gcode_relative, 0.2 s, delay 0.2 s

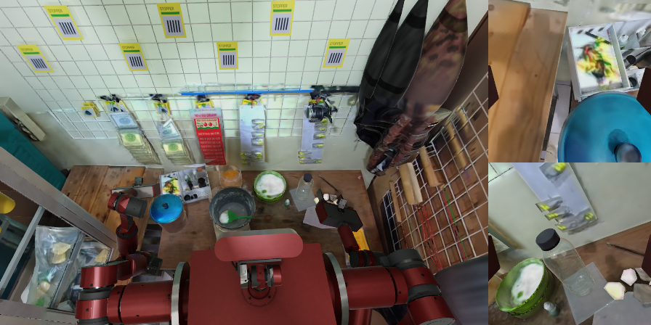R 383 -327 242, 95 1 -30, -11 -91 -40, 92. L 474 420 242, 60 -1 -80, 2 -100 3, 92. Camera -113 20 1267, 55 -1 -83, -6 -100 -3

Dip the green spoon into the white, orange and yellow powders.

T1 G91 G1 X-5.0 Y56.1 Z3.1 A-0.5 B3.7 C8.4 S91.7
